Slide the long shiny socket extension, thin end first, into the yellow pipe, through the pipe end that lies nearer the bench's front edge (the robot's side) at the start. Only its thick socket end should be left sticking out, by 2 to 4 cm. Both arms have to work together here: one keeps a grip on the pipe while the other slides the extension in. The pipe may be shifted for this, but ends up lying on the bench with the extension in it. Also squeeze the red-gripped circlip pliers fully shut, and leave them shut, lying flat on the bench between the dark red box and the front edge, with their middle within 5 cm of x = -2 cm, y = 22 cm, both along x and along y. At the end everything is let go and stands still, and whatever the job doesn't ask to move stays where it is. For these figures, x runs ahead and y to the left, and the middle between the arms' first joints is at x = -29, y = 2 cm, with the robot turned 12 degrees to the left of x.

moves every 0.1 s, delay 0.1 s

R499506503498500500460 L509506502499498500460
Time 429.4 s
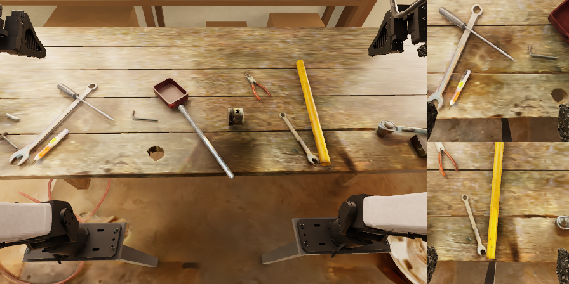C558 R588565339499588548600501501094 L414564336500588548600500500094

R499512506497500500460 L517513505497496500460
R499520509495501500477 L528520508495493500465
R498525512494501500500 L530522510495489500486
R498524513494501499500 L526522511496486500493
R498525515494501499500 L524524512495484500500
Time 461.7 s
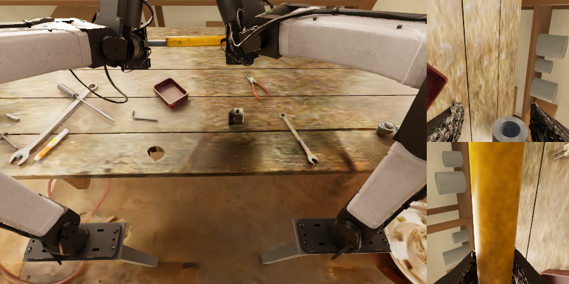C558 R517588382501555583503583445025 L452592383488556582498417556052

L498491496502502498500
L498491496502502498500
L498492497502501498500
L499495499
hold
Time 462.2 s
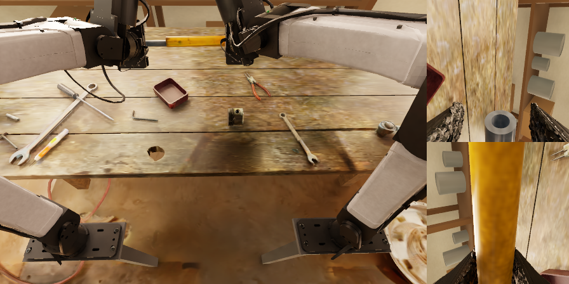C558 R517588382501555583503583445025 L451589382490554583497416554052

L500502500
L500502500
hold
hold
L499501500500500500460
L499501500500500500460
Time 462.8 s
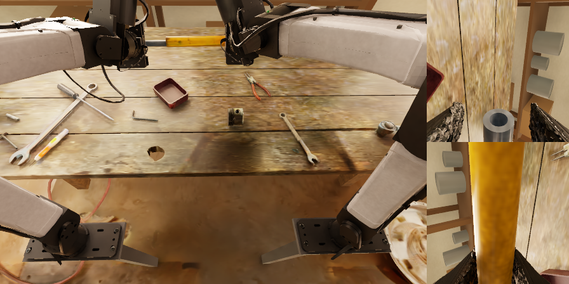C558 R517588382501555583503583445025 L451589382491554584497416554044

L500501500500500500477
L500501500500500500494
L500501500500500500494
L500501500500500500494
L508501500500500500504
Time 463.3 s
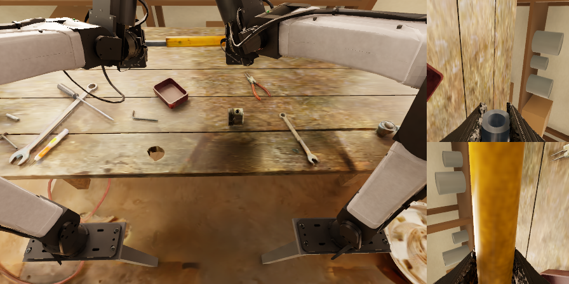C558 R517588382501555583503583445025 L451589382491554584497416554017

L517500500
L525500500
L530499501
L532500502
L530501503
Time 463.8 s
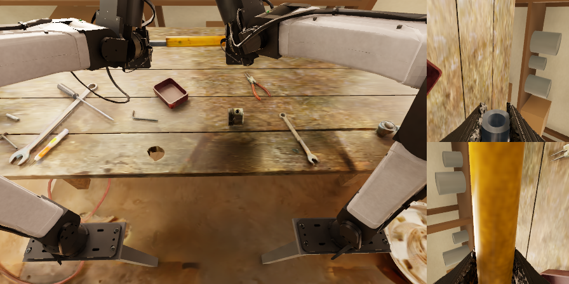C558 R517588382501555583503583445025 L455589381490553584497415553017

L525501502
L522501502
L522502502
L522502502
L523502502
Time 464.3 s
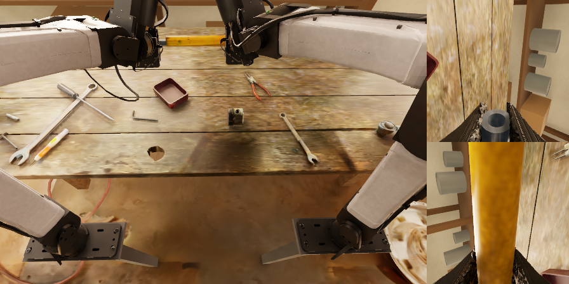C558 R517588382501555583502583445025 L459588382489552585497415552017

L523502502
L521502502
L518502501
L515502501
L514502501
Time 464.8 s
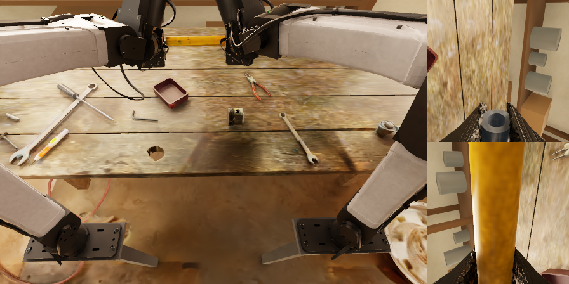C558 R517588382501555583502583445025 L462588382489552585497415552017

L514502501
L514502501
L512502501
L507501501
L503500500
hold
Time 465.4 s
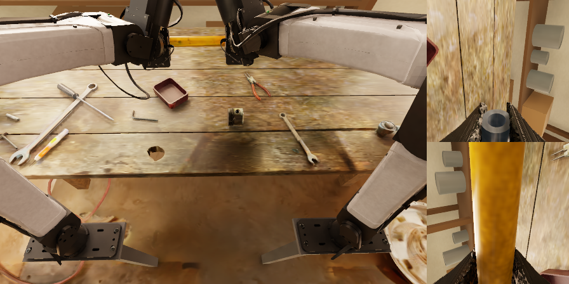C558 R517588382501555583503583445025 L465589382490554584497416554017

hold
L501500501500500500540
L501500501500500500540
L499501501500500500537
L494503501499499501514
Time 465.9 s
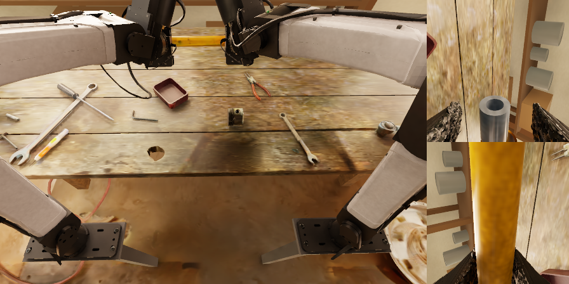C558 R517588382501555583503583445025 L467588382492553584497415553059

L493504502499499501507
L495503501
L495503501
L495503501
L496496490
L498489479
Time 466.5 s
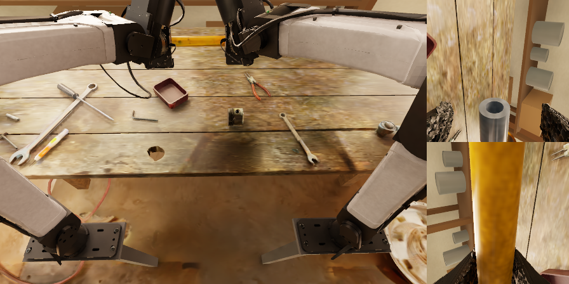C558 R517588382501555583503583445025 L467588382491554584497416553068

R506502500498497500490 L490483469
R512505500496495500490 L480474461
R514506499495493500490 L475471460
R521506499494491499490 L467477470
R524504499493488499490 L459489480
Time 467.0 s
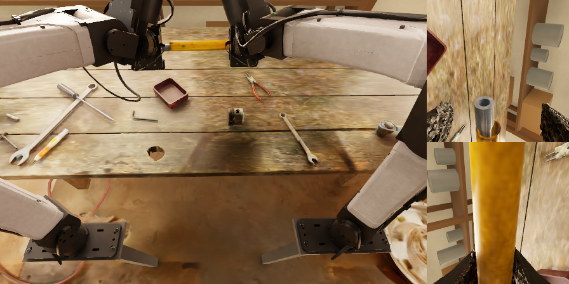C558 R520591382499559581504581441025 L463582374492554584497416554068

R525504497491486499490 L452500486
R516502497493487499490 L464501489
R515506494492486499490 L469497489500503502500
R515511492490483499490 L469493489501504501500
R518516490487481498490 L461494488501504501500
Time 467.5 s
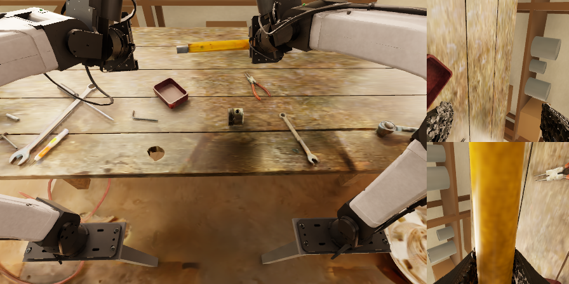C558 R531592384492565576509576436025 L447582371488555582495417555068

R514513491489484498490 L469491490502504501500
R515512491489484498490 L473491490503505501500
R514511490489482499490 L473493491503506501500
R516512489488480499490 L465494490503505500500
R510508490490483500490 L473490493504505500500
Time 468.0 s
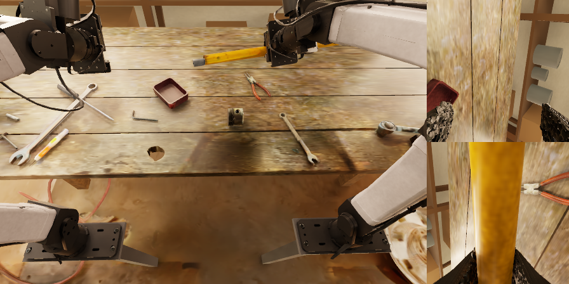C558 R541597384486574566520568429025 L430583369487557581494418557068

R511508491490482500490 L477488493505506500500
R511508492489480500490 L476488494505507501500
R511509493487478500490 L468489493505506501500
R519512495485477499490 L468488493505505501500
R524520496483475498490 L475489494505506501500
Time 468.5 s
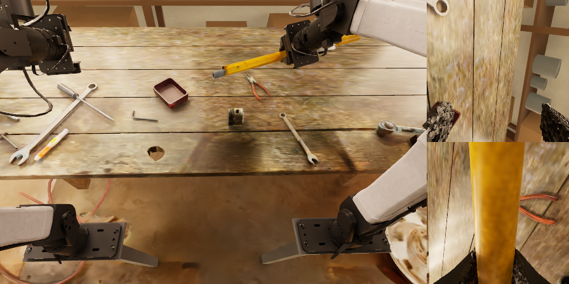C558 R553599382482580557532560427025 L414582367486558580492419557068

R515526492483477499490 L489489495505507502500
R515532487480476499490 L499488496505507502500
R515533483478474499490 L506489497505507502500
R507527484480477501490 L506489497505505502500
R512527483480477501490 L505489497505504502500
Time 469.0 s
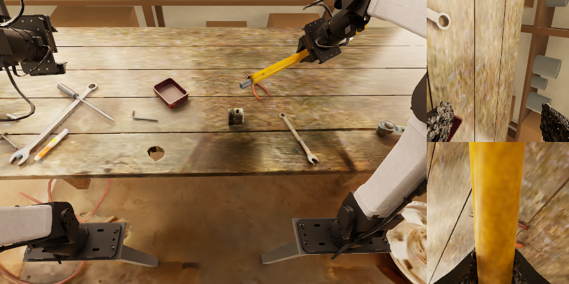C558 R567603386482587545550548428025 L408582367489558581493419558068

R518529479478476500490 L504489497505503502500
R511527478479479502490 L503489497505503501500
R515531476478479501490 L503490497505502501500
R517533472475478500490 L502492499504501501500
R510529472476480501490 L501496501
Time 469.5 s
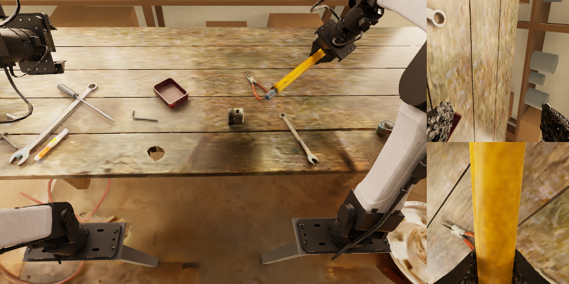C558 R579607388485593534566535434025 L409580366491556583496417555068

R516531472476480500490 L500499502
R521533467474479498490
R515530466475482500490
R519534465475482499490
R522536462473481498490
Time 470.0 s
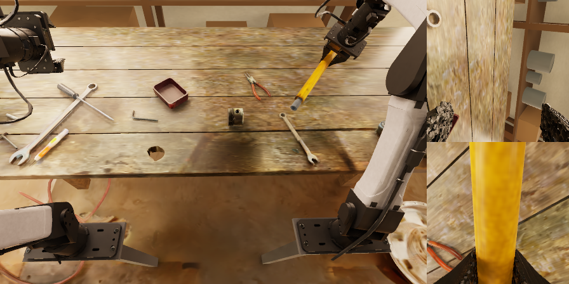C558 R591611390491597524581521445025 L409579366491554584496416554068

R514532463474483500490
R516538464474483499490
R516543461474483498490
R514544461474484499490
R507549462475487501490
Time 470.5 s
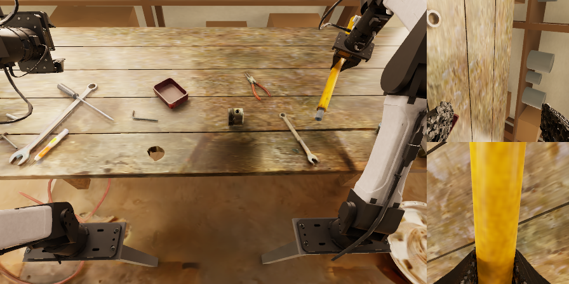C558 R602618390501599516590506457025 L409579366491554584496416554068

R500550464477491504490
R494548465480494506490
R490548465480495507490
R489547462479496508490
R489539463480496508490
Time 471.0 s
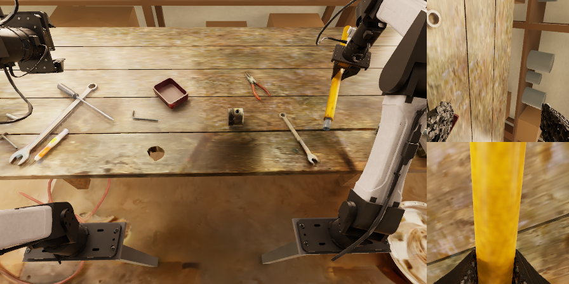C558 R606627390505599513593500463025 L409579366491554584496416554068

R489538463480497508490
R489539462479497508490
R488540460479497508490
R488541459478498508490
R488542458478498508490
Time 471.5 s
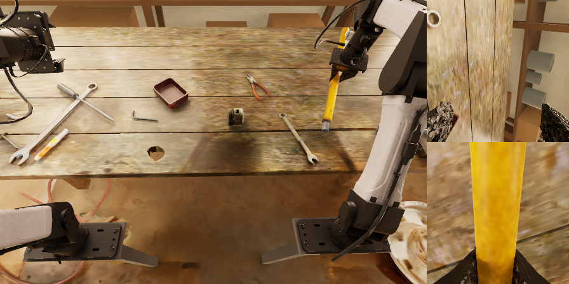C558 R607630391506599514593500464025 L409579366491554584496416554069

R488540459478498508490
R488537460479498508490
R487534459479498508490
R487533459478498508490
R487532458478498509490
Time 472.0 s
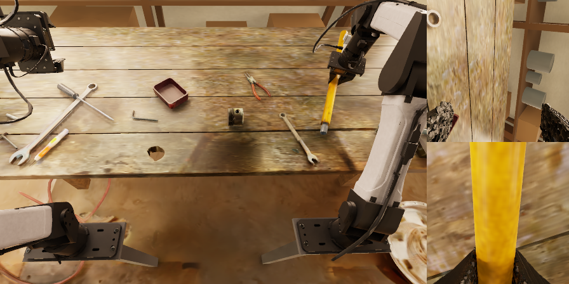C558 R607633391506599515593500464025 L409579366491554584496416554069

R487531458478498509490
R487530458478498509490
R487528459479498508490
R487519461481498508490
R489511466484499506490
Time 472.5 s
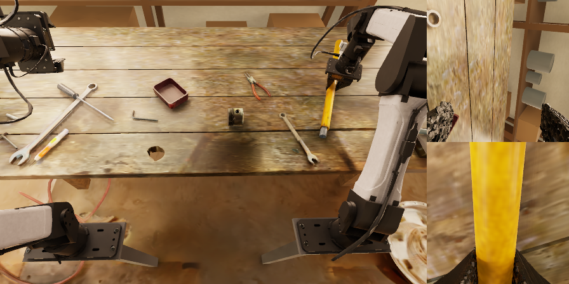C558 R606638388504600508594499465025 L409579366491554584496416554069

R491505473488499505490
R493501478490500504490
R494499480491500503490
R494499480491500503490
R494500480491500503490
R494500480491500503490
R494499480492500503490
R494499481492500502490
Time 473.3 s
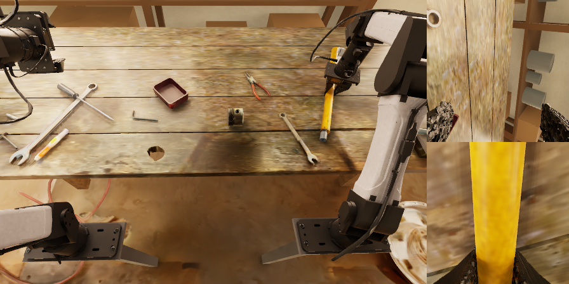C558 R605640386501600504594500466025 L409579366491554584496416554069

R494500481492500502490
R494500482492500502490
R495500484493500502490
R496499488495500501490
R497500492497500501490
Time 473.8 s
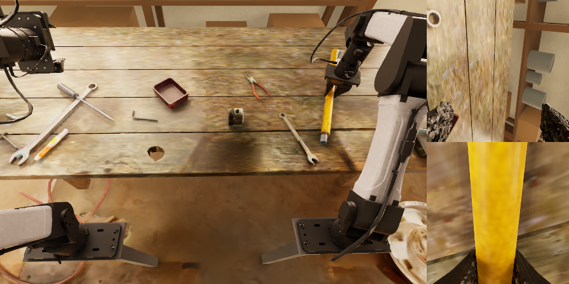C558 R604640383500600499594500466025 L409579366491554584496416554069

R499500497
hold
hold
R500500502
R500500502
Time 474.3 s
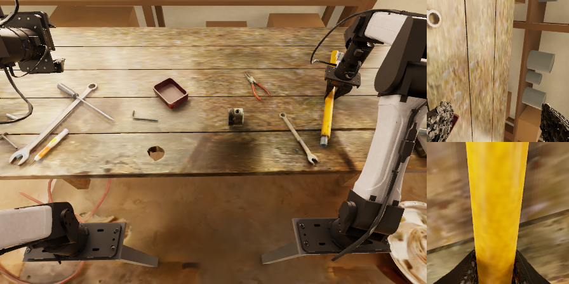C558 R604640381499600495594499466025 L409579366491554584496416554069

R500500503
R501500503
R501499504
R501499504
R501499504
R501499504501500499540
R501500504501500499540
R502500505502500499540
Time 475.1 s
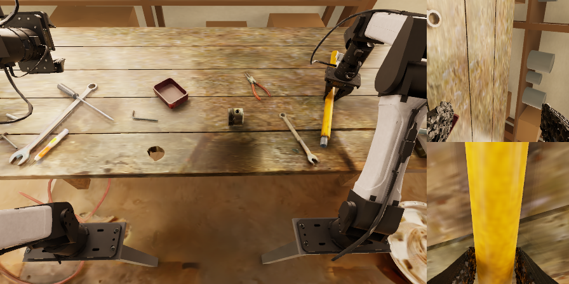C558 R603640379498600493594499466047 L409579366491554584496416554069

R504500511505500498518
R504500512505500498512
R504500512505500498500
R504500512505500498500
R503500511505500498500
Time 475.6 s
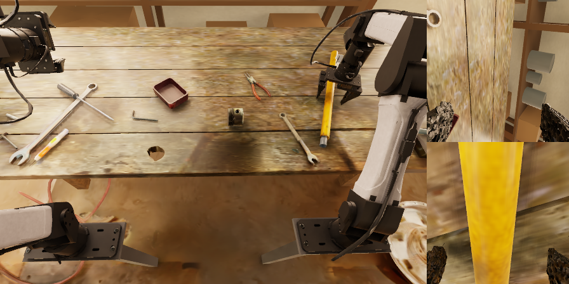C558 R603640379498600492594499466080 L409579366491554584496416554069

R503500508504500499500
R502487505504501498500
R502475502504501498500
R494456501506498497500
R487440501508495497500
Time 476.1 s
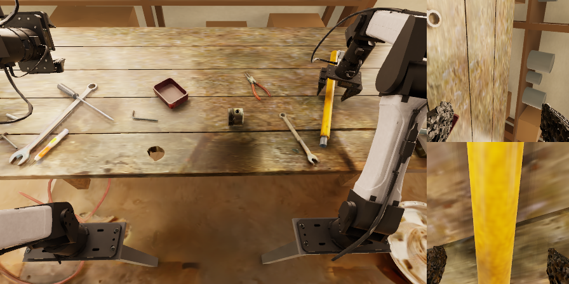C558 R604638382499600498594500466080 L409579366491554584496416554069

R473451500506490498500
R459468499503485498500
R454488498500482498500
R453501496498481499500
R456506494497481499500
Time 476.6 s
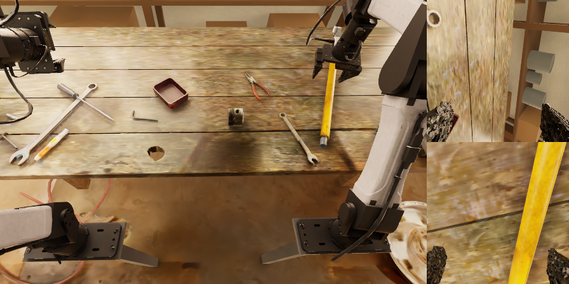C558 R592623384501600509598501479080 L409579366491554584496416554069

R460504497499482499500
R459502500501482499500
R456501502502481499500
R457501503502481499500
R456501503502481499500
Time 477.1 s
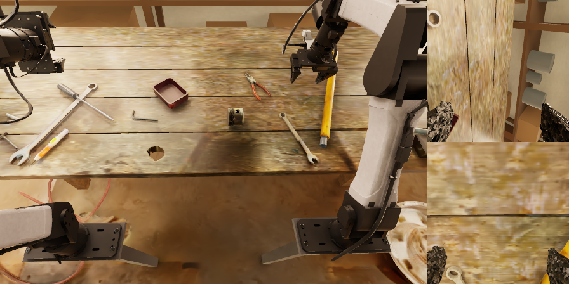C558 R575624384499600508600500501080 L409579366491554584496416554069

R456501503502481500500
R458502505502482500500
R460503506502482500500
R464503508502484500500
R469506508502486500500
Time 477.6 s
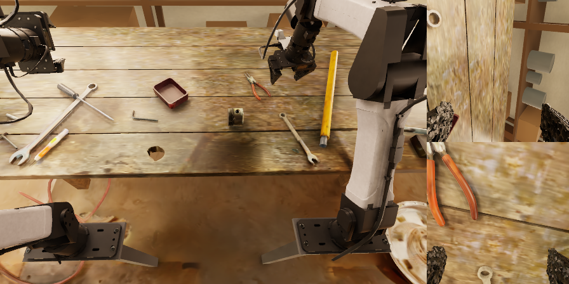C558 R559623384498599511597500523080 L409579366491554584496416554069

R473511506500488500500
R478516504498490500500
R481517505498491500500
R483517504497492500500
R485517503497493500500
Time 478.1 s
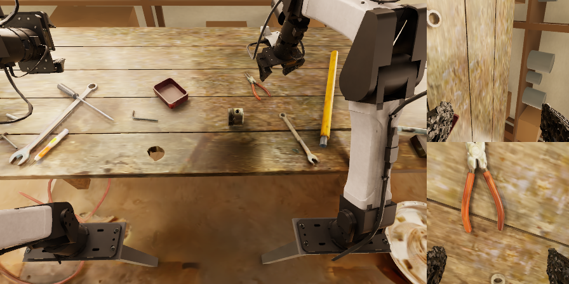C558 R551621386496599514594499535080 L409579366491554584496416554069

R485517502497494500500
R485517500496494500500
R484517501496494500500
R486517500496494500500
R490518499496495500500
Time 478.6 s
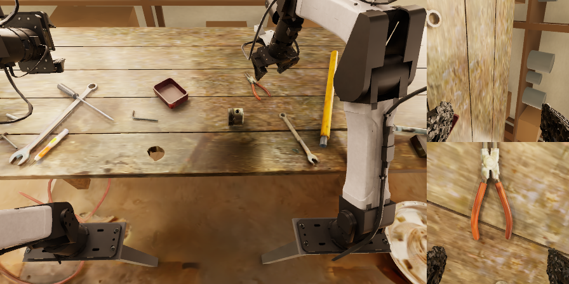C558 R547621387495599516592498539080 L409579366491554584496416554069

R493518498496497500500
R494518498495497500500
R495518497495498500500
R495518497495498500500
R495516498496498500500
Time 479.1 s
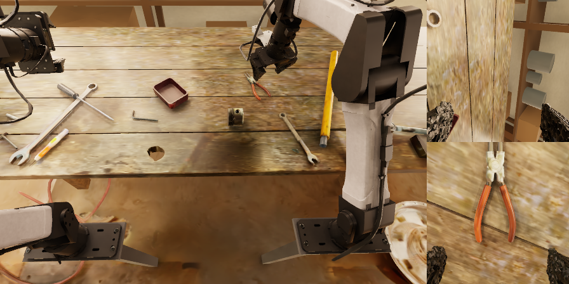C558 R546622387495599515591499541080 L409579366491554584496416554069

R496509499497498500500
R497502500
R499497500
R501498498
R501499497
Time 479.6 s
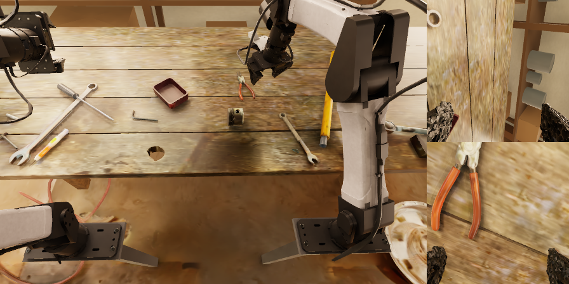C558 R545626387494599512590500543080 L409579366491554584496416554069

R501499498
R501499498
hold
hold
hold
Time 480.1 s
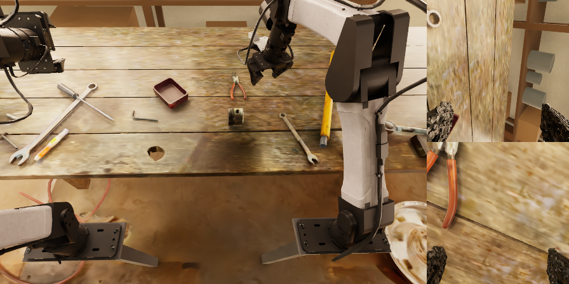C558 R545626387495599511590500543080 L409579366491554584496416554069

R494500500501504500500
R488501500501507500500
R477503500502513500500
R470505501503519500500
R466508503504524500500
R465510506505527500500
R472518508504526499500
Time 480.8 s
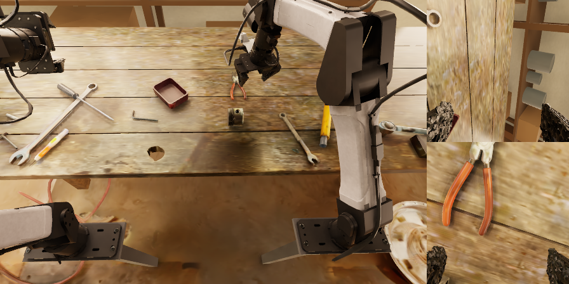C558 R533626384494599511595502531080 L409579366491554584496416554069

R478522511505524498500
R488521512505520498500
R496520513505515498500
R500519514506511499500
R503520513505508499500
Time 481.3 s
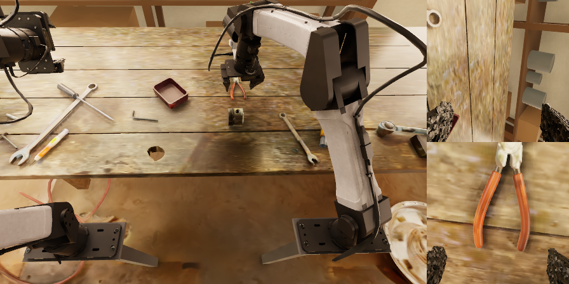C558 R524632383497599513599501513080 L409579366491554584496416554069

R504521509504506498500
R505521507502505497500
R505522506502504497500
R505522506502504497500
R506524505502504497500
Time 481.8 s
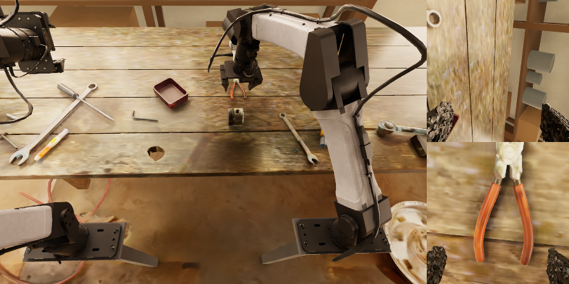C558 R524634384496599515599502510080 L409579366491554584496416554069

R506524505502504497500
R506521505502504497500
R505517505502503497500
R505515505502503497500
R506515504501503497500
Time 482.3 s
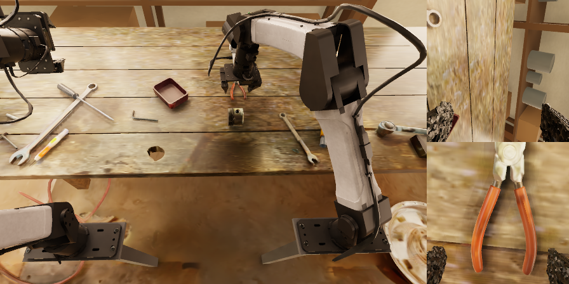C558 R524637385496599516600502509080 L409579366491554584496416554069

R506515503501503497500
R506515503501503496500
R506513502501503497500
R504509502501503498500
R502503502
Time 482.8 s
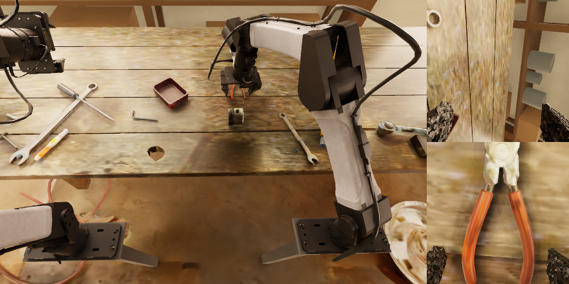C558 R525640385499599516600500508080 L409579366491554584496416554069

R501500502
hold
hold
hold
hold
R500500499499499500460
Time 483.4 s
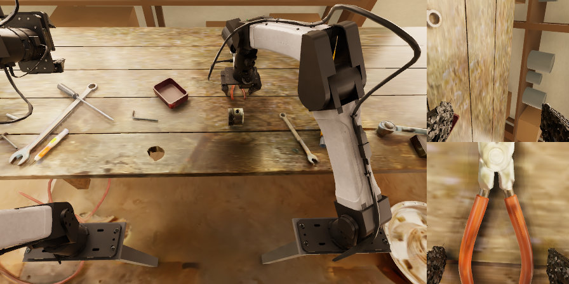C558 R525641386500598518600499506080 L409579366491554584496416554069

R500500499499499500460
R500500499499499500460
R500500498499500500460
R500500498499500500461
R500500499499500500461
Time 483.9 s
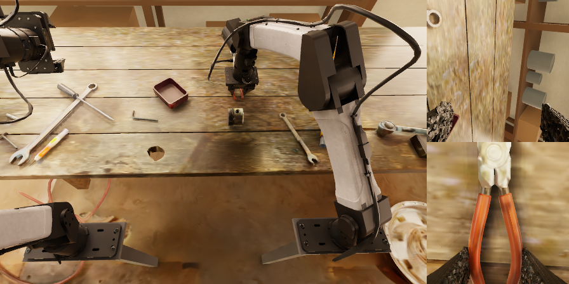C558 R525641386500598518600499506040 L409579366491554584496416554069

R500500499499499500461
R500489499
R500478500
R500459500
R499441502
R498438503
R499445501
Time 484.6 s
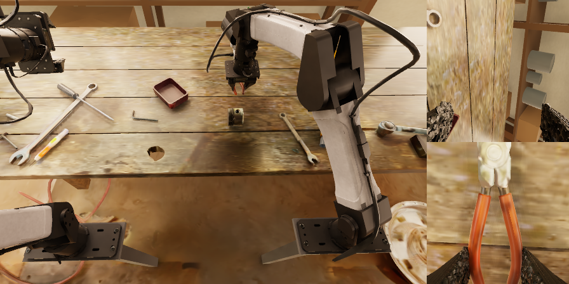C558 R524632386500599517600499506040 L409579366491554584496416554069

R502467495
R503482494
R503492495
R501491499
R499488503
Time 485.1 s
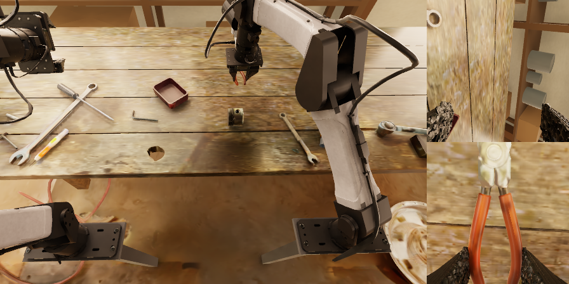C558 R525624385501599515600498506040 L409579366491554584496416554069

R498486504503500502490
R498487505503500502490
R499491503
R499494501
R499497500
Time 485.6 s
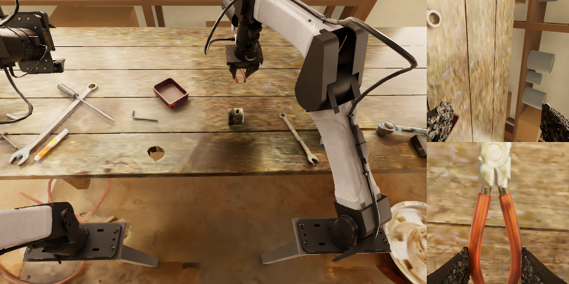C558 R524622386500599516600499506040 L409579366491554584496416554069

R499498500
R500498500
R499498500
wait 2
R494499495501496500490
R489498490501492500490
R482498481500485500490
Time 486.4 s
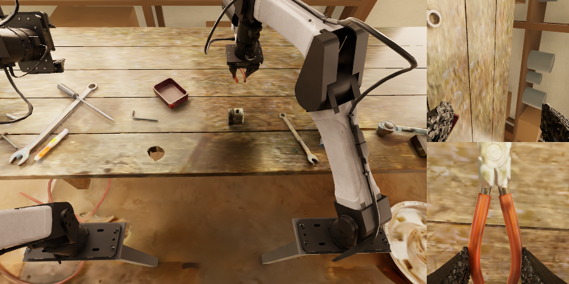C558 R525622385500599515600499507040 L409579366491554584496416554069

R471491475502479501490
R463481473505474503490
R459476473507472505490
R460477475507472505490
R462481475506473505490
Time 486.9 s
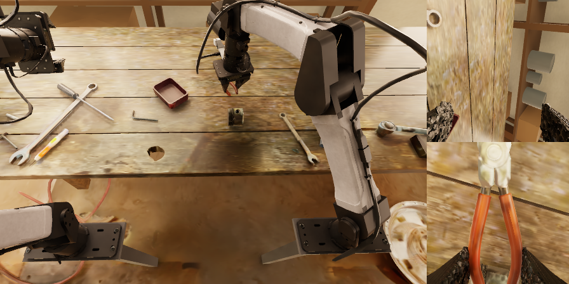C558 R515624374499599511594497533040 L409579366491554584496416554069

R464485475505473504490
R465487472504472504490
R464486471504472504490
R464484471504472505490
R463483471504472505490
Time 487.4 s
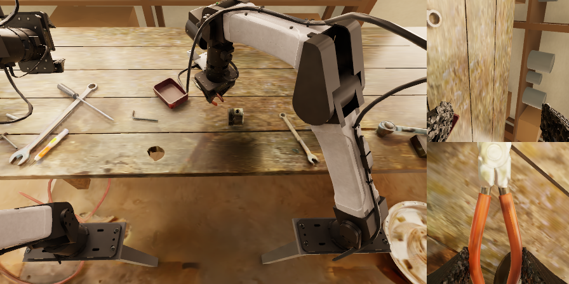C558 R503623363494599510578499563040 L409579366491554584496416554069

R464484471504472505490
R464485470503472505490
R464485469503472505490
R464488469503472505490
R463491469502472505490
